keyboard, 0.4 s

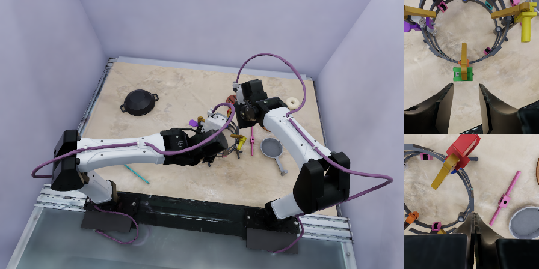R 168 718 434, -14 86 48, 96 0 28, 0. L 38 687 315, 35 70 62, 88 -1 -48, 35. Camera 864, 2 88 47, 100 -2 0

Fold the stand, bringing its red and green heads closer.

L> x1
